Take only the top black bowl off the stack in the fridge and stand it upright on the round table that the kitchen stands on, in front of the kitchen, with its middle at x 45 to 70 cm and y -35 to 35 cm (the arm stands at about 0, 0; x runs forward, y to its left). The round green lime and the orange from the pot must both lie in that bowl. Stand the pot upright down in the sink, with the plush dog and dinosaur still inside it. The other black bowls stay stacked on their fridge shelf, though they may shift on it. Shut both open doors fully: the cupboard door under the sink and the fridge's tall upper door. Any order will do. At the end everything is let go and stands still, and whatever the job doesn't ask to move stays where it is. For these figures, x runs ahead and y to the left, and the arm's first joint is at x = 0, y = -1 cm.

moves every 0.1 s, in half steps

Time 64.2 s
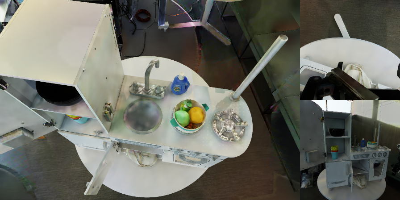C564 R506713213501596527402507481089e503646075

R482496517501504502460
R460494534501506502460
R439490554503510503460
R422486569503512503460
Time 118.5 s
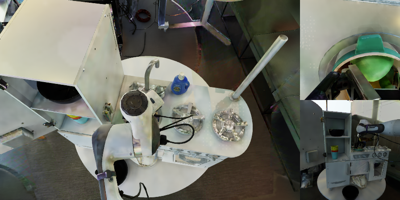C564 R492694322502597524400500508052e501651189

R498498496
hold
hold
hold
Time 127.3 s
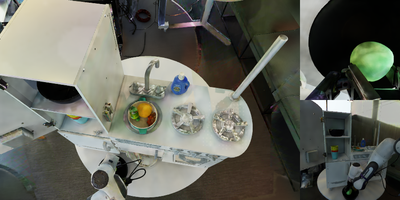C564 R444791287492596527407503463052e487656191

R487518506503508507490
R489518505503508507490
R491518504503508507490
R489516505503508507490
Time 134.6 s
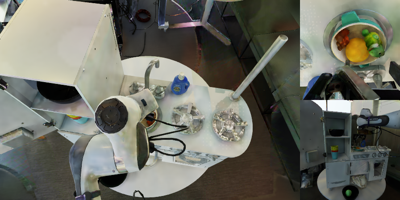C564 R489670322509590542404497526068e497643180

R529506529498502492500
R528506522498502492500
R526506519497502493500
R525508515497502493500
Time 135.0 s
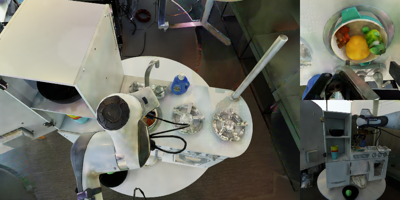C564 R489670324509590542404497526068e497645182

R525508515498502492500
R523508516498502492500
R520506515499502494500
R512498512
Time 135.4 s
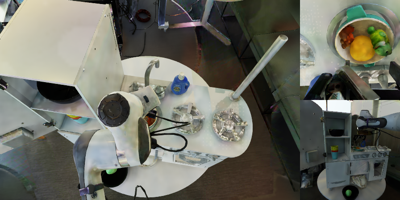C564 R492672325512591540404500527068e497647184

R506492508
R501488502
R499490498
R498494496
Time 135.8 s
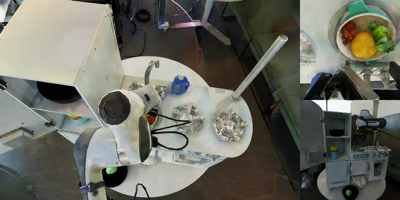C564 R493671326512590541404500527068e497648185

R498498496
R498502496
R498502496
R498502496
R500502496
R500502496
R500502496
R500502496
R500502496
hold
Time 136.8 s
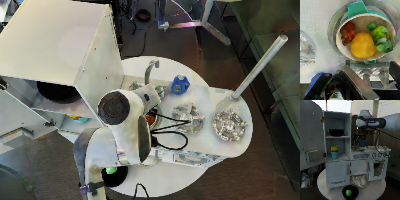C564 R492671326512590541404501527068e497648185

hold
hold
hold
hold
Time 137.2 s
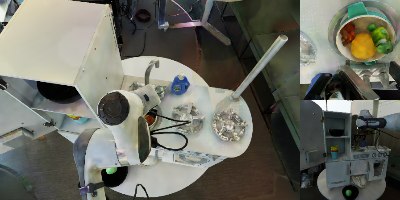C564 R492671325512590541404501527068e497647185

hold
hold
R502500504
R502500504
R502500504
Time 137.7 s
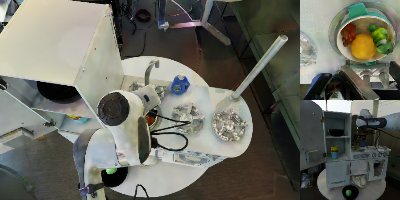C564 R492671325512591541404501527068e497647184

R500500504
R498500505
R498500505
R500524515499500503500
R505548524496502502500
R507570534493502503500
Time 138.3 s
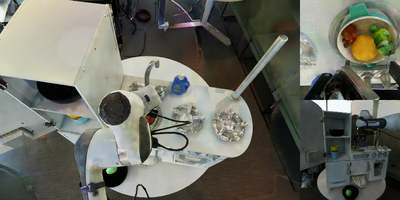C564 R493672325512591540404501527068e497647185

R509586542493502503500
R507578543495502504500
R503566540
R501552535
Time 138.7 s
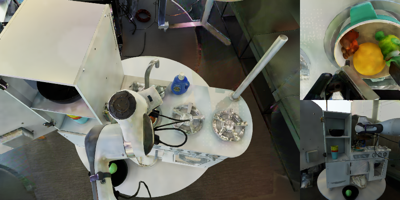C564 R494685329512592536404502528068e498652189

R500546529500502504500
R497546523
R499552522
R498538519
